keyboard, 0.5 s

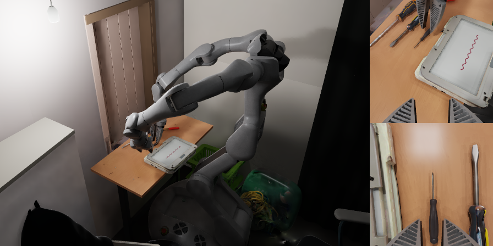R -178 1268 1669, -12 99 -12, -74 0 67, 26. L -200 1122 1390, 6 84 54, 99 0 -12, 42. Camera 1308, 0 56 83, 100 0 0

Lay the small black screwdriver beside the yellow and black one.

R> r30
